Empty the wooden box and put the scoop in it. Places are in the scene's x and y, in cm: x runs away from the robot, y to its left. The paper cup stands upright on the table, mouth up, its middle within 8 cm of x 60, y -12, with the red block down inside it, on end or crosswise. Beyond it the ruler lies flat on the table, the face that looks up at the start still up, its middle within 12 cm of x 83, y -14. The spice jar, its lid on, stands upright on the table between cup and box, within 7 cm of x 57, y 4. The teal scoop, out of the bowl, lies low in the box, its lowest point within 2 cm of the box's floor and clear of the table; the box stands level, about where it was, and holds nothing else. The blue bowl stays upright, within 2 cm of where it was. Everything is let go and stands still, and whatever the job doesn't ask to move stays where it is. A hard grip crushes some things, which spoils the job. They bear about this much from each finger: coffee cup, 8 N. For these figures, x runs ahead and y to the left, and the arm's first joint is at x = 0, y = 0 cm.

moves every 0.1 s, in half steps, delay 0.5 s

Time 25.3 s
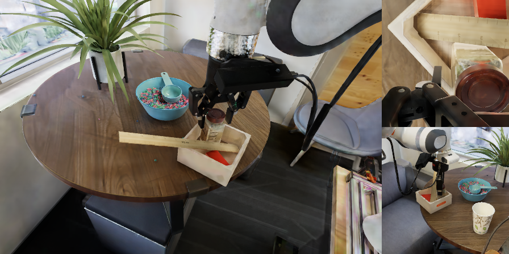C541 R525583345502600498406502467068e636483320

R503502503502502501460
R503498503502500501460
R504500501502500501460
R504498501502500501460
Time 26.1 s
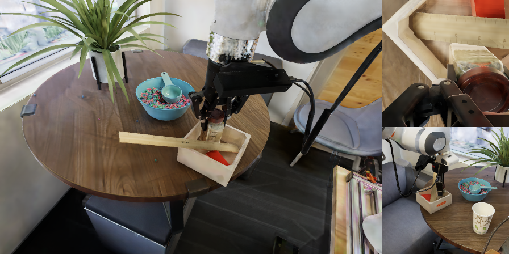C541 R524584345500600499406500467044e636483320

hold
hold
hold
hold
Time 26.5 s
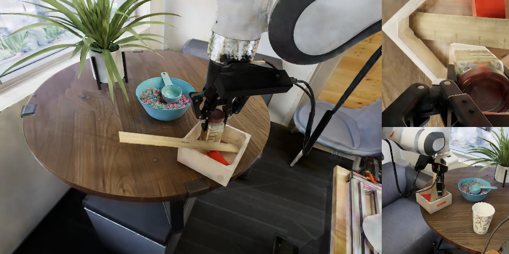C541 R524584345500600500406500467044e637483319

R503454499
R502410494
R503372497
R501350496
R509380521
R517420545494496500490
R517460545489494500490
R517488556487494499490
R517502560487492499490
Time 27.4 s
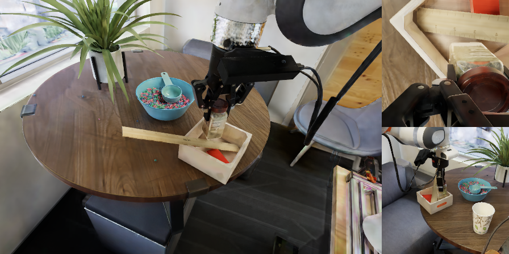C541 R525572347500600503405501469044e639482317

R517506567489492500490
R516524564489492500490
R512538563489492500490
R503536542490492503490
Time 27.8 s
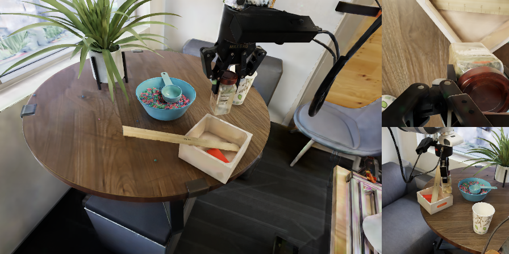C541 R529563356500600505404501470044e642481315

R493554528492492503490
R490562515494492504490
R489562506497492503490
R488558504497492503490
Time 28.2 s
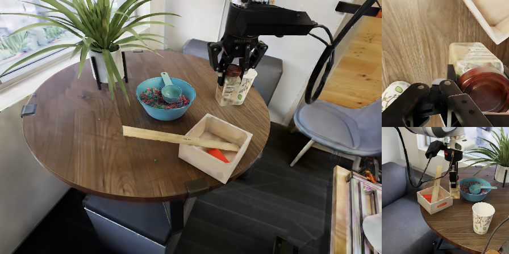C541 R534565367502600503405502470044e642482317

R487550501497492503490
R487540499497494503490
R487532499497494503490
R486526499499494504490
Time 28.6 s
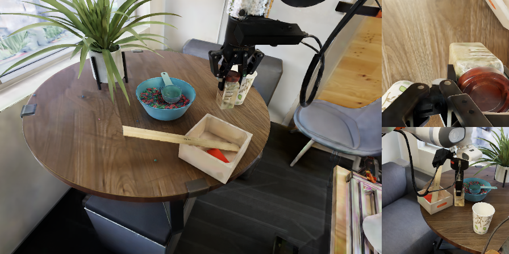C541 R535574372501600501405502470044e640482321

R486522499499494504490
R486520499499496504490
R486520497497496503490
R486522499
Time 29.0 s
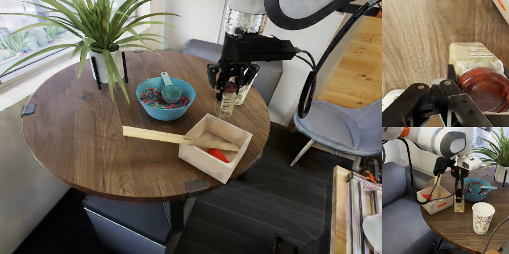C541 R535581372502600501405502469044e639483322

R484516498
R484510498
R484506498
R484502496
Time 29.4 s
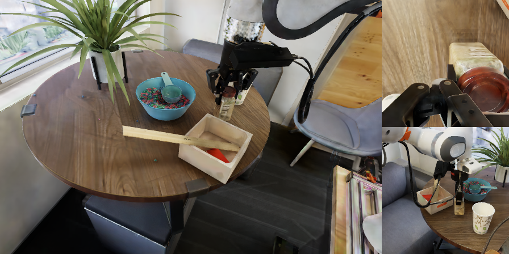C541 R535584372501600501405502469044e639483323

R484502496
R484502496499496504518
R486502497499496504518
R489502496497496501518
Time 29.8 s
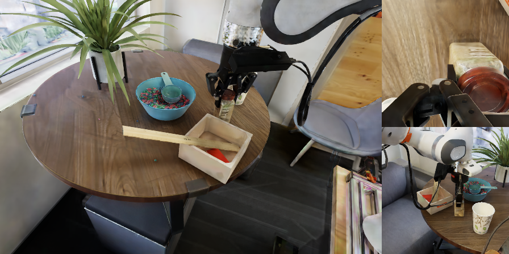C541 R535586372501600500405502469044e638483324

R493502497497496501517
R494502498497498501509
R494500498
R496500499
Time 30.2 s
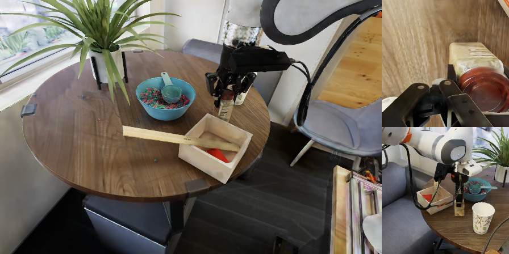C541 R534586372500600501405501469044e638483324

hold
hold
hold
hold
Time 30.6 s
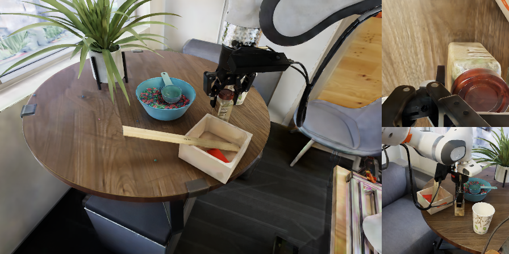C541 R534586372500600501405500467062e638484324

hold
hold
hold
hold
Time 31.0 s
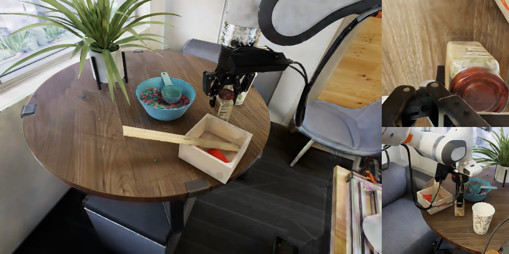C541 R533586372500600500406500467062e638484325

hold
R502452501
R502406501
R502386494502496501500
